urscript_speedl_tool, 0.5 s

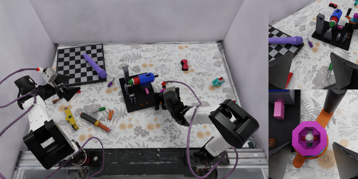R 142 920 489, -21 52 83, 97 -1 25, 84. L -301 727 478, 75 9 65, 66 -1 -75, 79. Camera 963, -2 86 51, 100 2 0

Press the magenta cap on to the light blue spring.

speedl(in_tool([0.000, 0.001, 0.025, -0.02, 0.00, -0.01]), a=5) # right
rq_move(22) # right
speedl(in_tool([0.000, 0.000, 0.000, 0.00, 0.00, 0.00]), a=5) # left
rq_move(37) # left
